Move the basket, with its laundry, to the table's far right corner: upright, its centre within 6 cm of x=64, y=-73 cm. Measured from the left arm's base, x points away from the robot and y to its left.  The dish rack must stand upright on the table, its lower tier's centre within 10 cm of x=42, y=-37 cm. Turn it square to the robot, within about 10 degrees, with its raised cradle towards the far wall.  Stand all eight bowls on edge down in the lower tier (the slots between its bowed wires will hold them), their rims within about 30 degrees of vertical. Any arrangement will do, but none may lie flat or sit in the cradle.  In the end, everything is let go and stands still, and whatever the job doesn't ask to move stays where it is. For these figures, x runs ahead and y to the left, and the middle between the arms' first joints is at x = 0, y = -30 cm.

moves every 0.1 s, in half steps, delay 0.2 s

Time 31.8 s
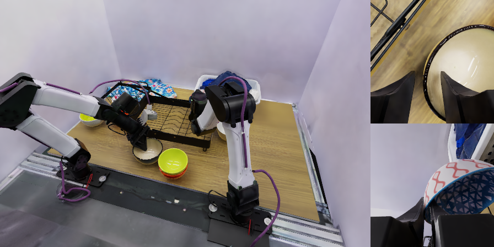C540 R514622455533492594516599503008 L453658397563577509542477412039

R498586482487498494492 L509492508504498496500
R497588476483498492492 L509494508504498496500
R497590473478500491492 L506494505
R495596469473500492492 L506496503
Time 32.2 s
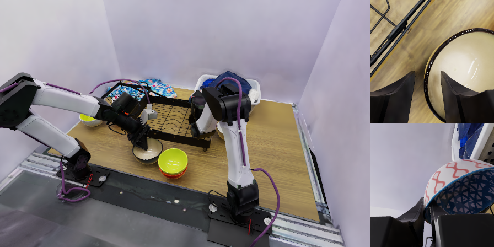C540 R514622454533487594514599509008 L454657398564576511542477412039

R493602469467498492492
R496602475461498492492
R500586482462498498493
R511564494463500502492
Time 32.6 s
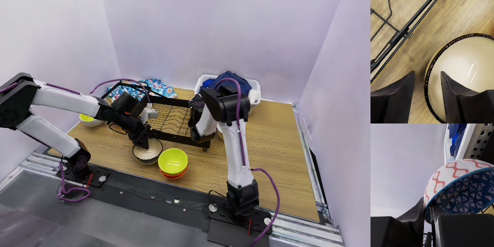C540 R513628452533492594516599502008 L455657398565575512542478412039

R518562500459500504493
R519562506455500505493
R515560513456500507493
R511556518455498508493
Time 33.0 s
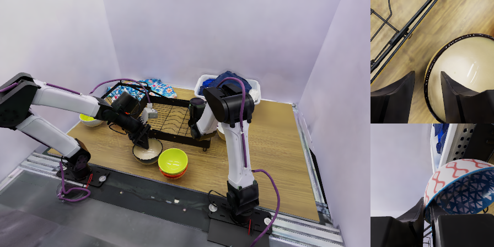C540 R514632451533504594516598491008 L455657398565575512542478412039

R509558516455498508493
R509554511461498508493
R507552507468498506493
R506548503475500504493
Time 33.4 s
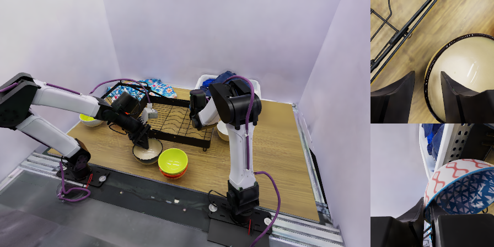C540 R515632455532517593512597478008 L455657398565575512542478412039

R504542504478500504493
R504538504480500504493
R506538503482500505493
R506538500485500505493
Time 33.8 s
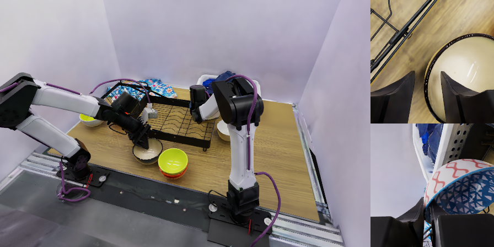C540 R515632457532524592511595471008 L455657398565575512542478412039

R505538497486500504493
R507536495487500502493
R505536494489500501493
R505536494489500501493
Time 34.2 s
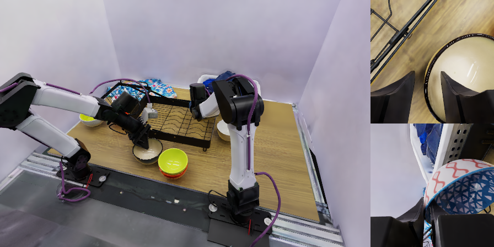C540 R515632458532527591510595469008 L455657398565575512542478412039

R505536494489500501493
R505536494489500501493
R504536493490500499493
R503534494489500498493
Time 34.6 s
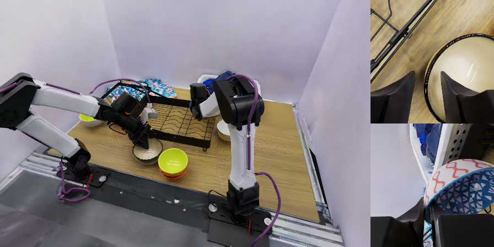C540 R515632458531527591508595469008 L455657398565575512542478412039

R503534494490500496493
R501534493490498496493
R501534493490498496493
R501534493490498496493
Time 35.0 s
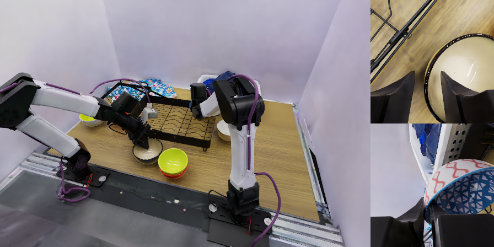C540 R516632458531528591507595469008 L455657398565575512542478412039

R501522493493498496493
R501512490496498496493
R502496489500498497493
R502478486505498497493
R502462483510498498493
R502444483517498499493
R502436486520498499493
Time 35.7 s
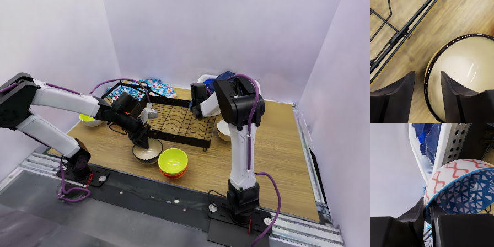C540 R516632458530528591507594468008 L455657398565575512542478412039

R501426493521498500493
R501426496523500502493
R501430499523500502493
R503438500521502500493
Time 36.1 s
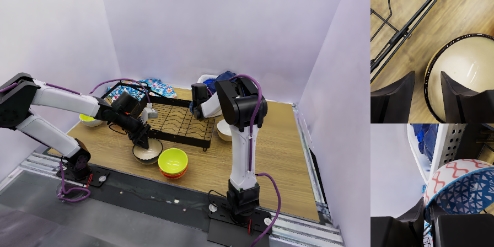C540 R515631456529529591508594468008 L455657398565575512542478412039

R503444500520502499493
R503444500520502499493
R503444500520502499493
R503446500520502502493
